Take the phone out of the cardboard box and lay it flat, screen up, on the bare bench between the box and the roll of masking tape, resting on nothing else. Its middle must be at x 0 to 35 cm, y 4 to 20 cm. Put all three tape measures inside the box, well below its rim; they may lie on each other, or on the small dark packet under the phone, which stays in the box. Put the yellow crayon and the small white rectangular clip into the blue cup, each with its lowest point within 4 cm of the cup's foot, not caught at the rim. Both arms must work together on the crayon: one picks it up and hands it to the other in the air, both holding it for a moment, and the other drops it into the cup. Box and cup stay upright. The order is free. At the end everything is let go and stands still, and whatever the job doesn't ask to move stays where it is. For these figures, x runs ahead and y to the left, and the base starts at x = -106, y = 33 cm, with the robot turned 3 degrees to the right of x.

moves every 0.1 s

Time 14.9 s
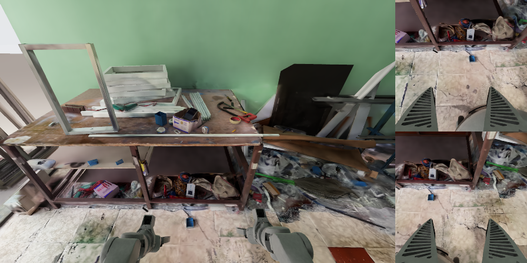C533 R568708351503586550600497500119e553606232 L452716344502589545600500497119e437606231 E500533

R496498506501499501500e501501502 E497500
R483489522504495502500e504501509
R463475544507489504500e509502518
R445461563511484505500e514503528
R435449573514479506500e519502536
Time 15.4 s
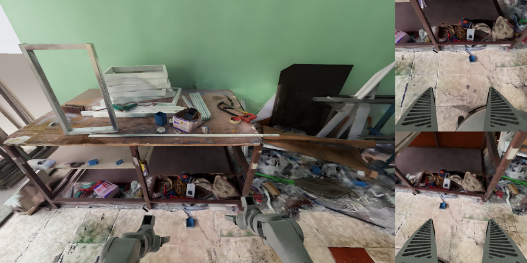C533 R550698369488580558598502518119e557606240 L452716344502589545600500497119e437606231 E500533

R426440574515475506500e523500544
R423433568514472504500e528496551
R426431557514469502500e532491556
R438435544513468500500e535485558
R453443531510468497500e538478559
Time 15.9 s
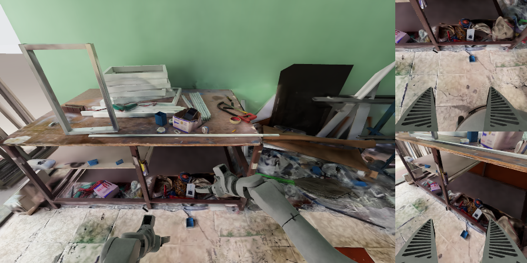C533 R510669393450566556574499567119e572602263 L452716344502589545600500497119e437606231 E500533

R474452521507470494500e540471559
R499460515505472491500e542464555
R524467511503475489500e543458550
R547471509501479488500e544453543
R567472508499483487500e543449536
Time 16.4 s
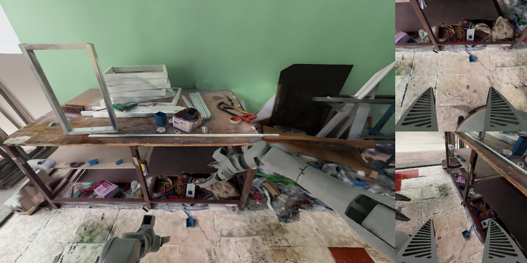C533 R514656393440575530534490593119e592584286 L452716344502589545600500497119e437606231 E500533

R581469508497488487500e541447528
R589465506496492489500e539447520
R591462504496495490500e535450512
R589460501496498492500e531454506
R579460497496500494500e527459501
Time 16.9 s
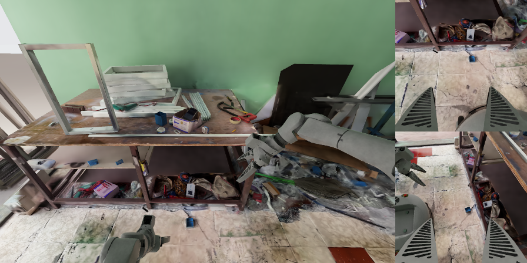C533 R555643389452586513520496598119e609562293 L452716344502589545600500497119e437606231 E500533

R568463494496501496500e522466497
R554467494497501497500e517473496
R540475495e512480496
R523483498499501500500e507488497
R510492499e502495500
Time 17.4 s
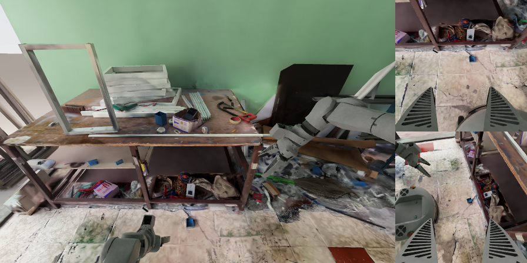C533 R576632386455589510522500598119e617551291 L452716344502589545600500497119e437605231 E500533

R501497501
hold
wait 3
L502495510501502499500e496500506
L506477537505506497500e485499520
L512451571510513495500e471496539
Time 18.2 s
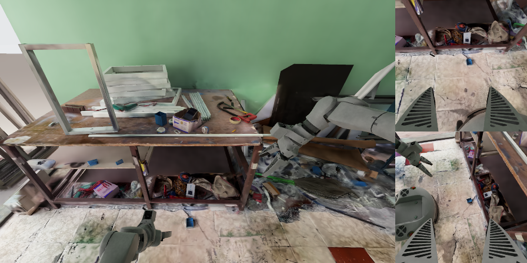C533 R576631386455589510522500598119e616551291 L455710353508587548599496491119e432604237 E500533

L514424596514519495500e458489557
L511401604515522495500e450478569
L505385598514524497500e445464573
L498376583513524499500e445451570
L490375563511521501500e448441560
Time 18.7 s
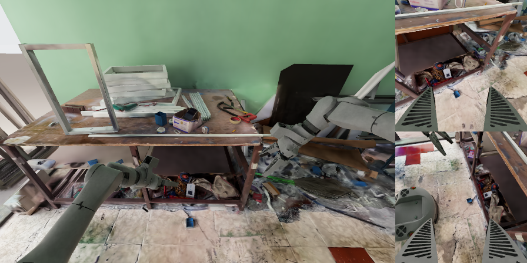C533 R576631386455589510522500598119e616551291 L462660394537574556587493451119e410590267 E500533

L483384543508518503500e454437547
L480399527506515503500e462440534
L481421516504510503500e473451521
L485451508502505502500e483468511
L493478504e493486504
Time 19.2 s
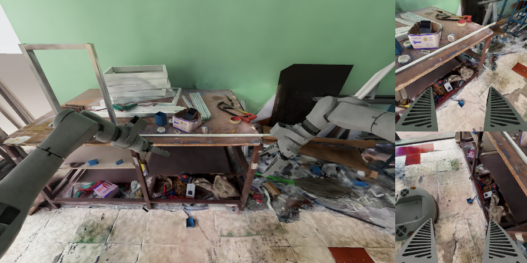C533 R576631386455589510522500598119e616551292 L456623404546572553576500435119e395568281 E500533

L498494501
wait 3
B505499499
B510499499
B515498500
B519498500
B521497500
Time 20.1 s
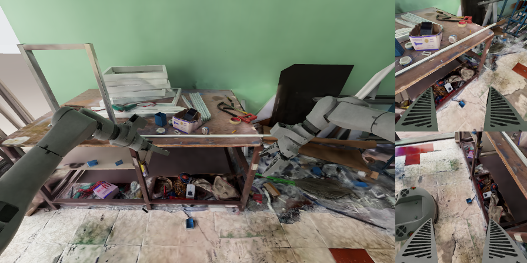C533 R575633391455589510521500598119e616553297 L455624408546572553576500435119e395569285 E500533

B522497499
B522496499
B522496500
B522496500
B522496499
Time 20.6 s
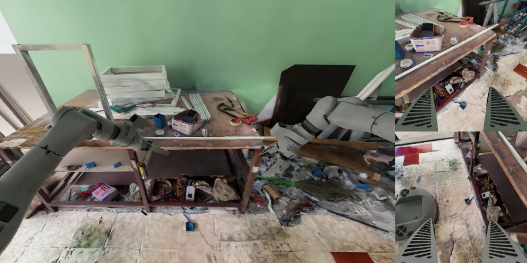C533 R574635387455589510522500597119e614554292 L454625405546572552575500434119e392570283 E500533

B522496499
B522495499
B522495499
B521495499
B521496499
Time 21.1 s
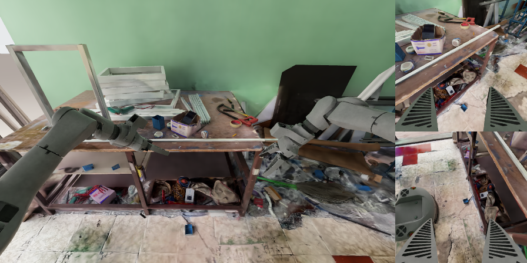C533 R576633386455589509521500598119e618553292 L457624403546572553576500435119e396569280 E500533

B521496499
B522496499
B522496499
B522496499
B522496500
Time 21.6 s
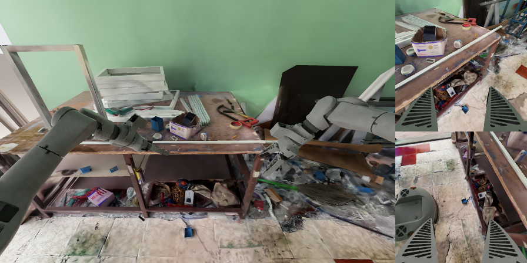C533 R575638381455589510522500598119e615558287 L455629399546572553576500434119e394574276 E500533

B522496499
B522495499
B522495499
B522495499
B522496499
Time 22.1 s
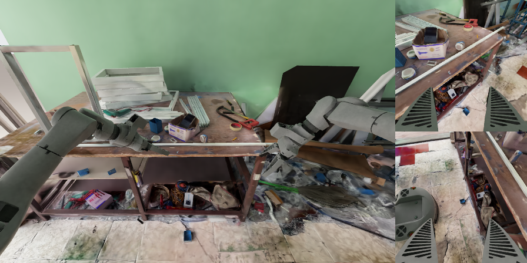C533 R575636386455589510521500598119e616556292 L455627403546572553576500435119e394571280 E500533

B522496500
B522496500
B522496499
B522496499
B522496499
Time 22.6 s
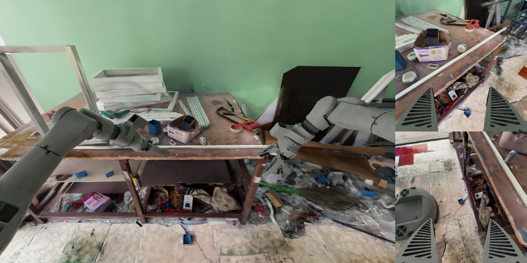C533 R576634388455589510521500598119e617553294 L456624405546572553576500435119e395569282 E500533

B522496499
B521496499
B521495499
B521495499
B522495499
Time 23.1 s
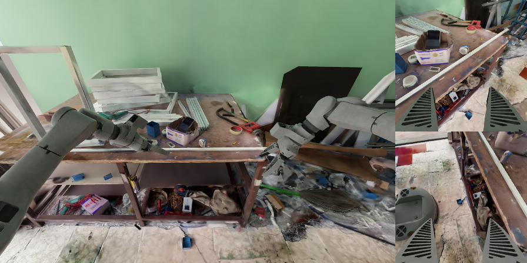C533 R576634384455589510522500597119e617553290 L457624403546572552575500434119e395569280 E500533

B522496499
B522496500
B522496499
B522496499
B522496499
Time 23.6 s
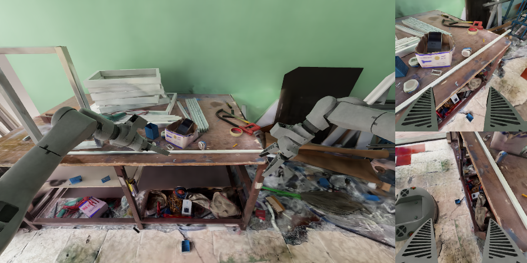C534 R574637382455589510523500597119e614557287 L455628402547572552574500433119e392573280 E500533

B522496499
B522496499
B522496499
B522495499
B522495499
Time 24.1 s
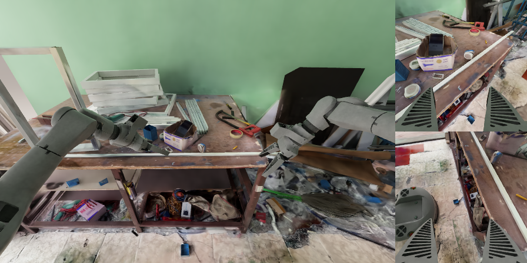C533 R575633387455589510522500598119e616553292 L455624404546572553576500435119e394569281 E500533

B522495500
B522496499
B522496499
B521496499
B521496499
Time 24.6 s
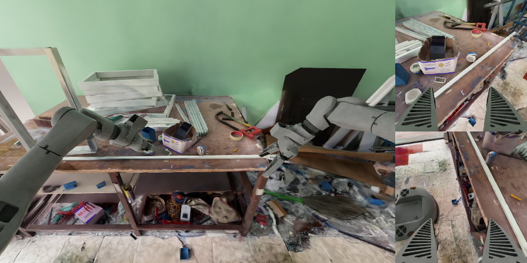C533 R576635385455589510523500597119e616555290 L457626404547572552575500434119e394571282 E500533

B521496499
B522496499
B522496499
B522496499
B522495500
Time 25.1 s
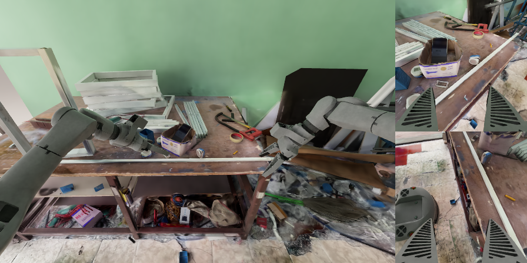C534 R577632382455589510522500598119e618551288 L457622400546572553576500435119e396567277 E500533

B522495500
B522495499
B522496499
B522496499
B522496499
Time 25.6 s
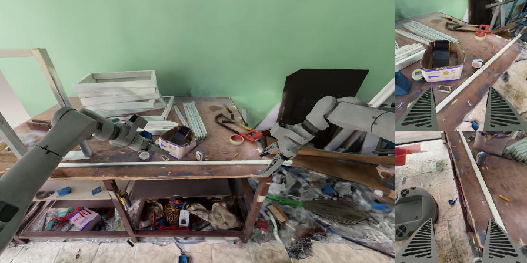C533 R576634387455589509521500598119e617554293 L456625404546572553576500435119e395570281 E500533

B522496499
B522496499
B522496499
B522496499
B521496499
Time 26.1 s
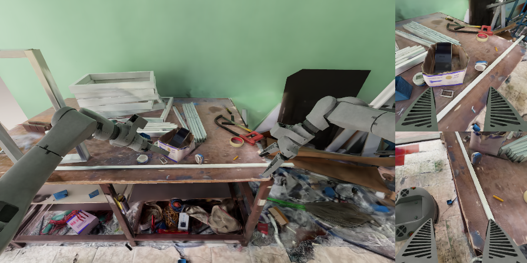C533 R574639388455589510522500598119e615559293 L454630406546572552575500434119e393575283 E500533

B521496500
B521495500
B522495499
B522495499
B522496499
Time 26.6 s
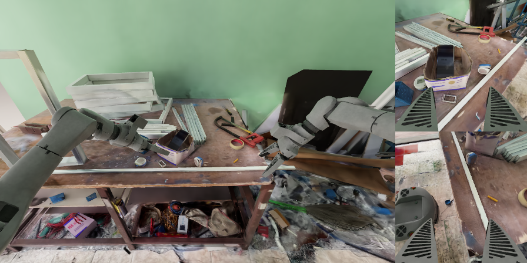C533 R574631389455589510522500598119e615551294 L454622406546572553576500435119e393566284 E500533

B522496499
B522496499
B522496499
B522496499
B522496499
